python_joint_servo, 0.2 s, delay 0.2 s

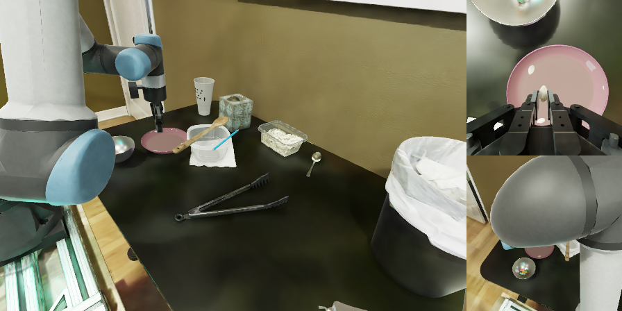R joints -312 -112 -125 -34 90 245, 415 259 92, 0 -1 -100, 29 96 -1, 11. Camera 117 -469 501, 56 60 -57, 76 -65 7
arm.servo_j([-5.447, -1.948, -2.182, -0.591, 1.573, 4.274])
arm.gripper.move(0.011)

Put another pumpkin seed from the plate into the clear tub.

arm.servo_j([-5.631, -1.926, -2.012, -0.776, 1.569, 4.011])
arm.gripper.move(0.000)
